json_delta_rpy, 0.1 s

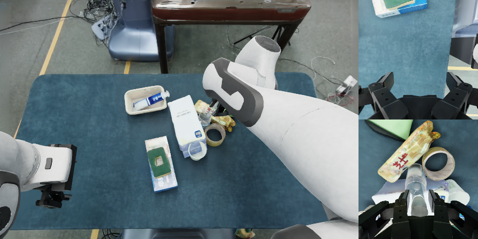R 593 -179 177, -6 26 -96, -98 -20 1, 32. L 328 258 315, 0 -2 -100, -100 -3 0, 85. Camera 251 -40 874, 40 0 -92, -2 -100 -1

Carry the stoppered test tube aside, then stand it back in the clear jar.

{}
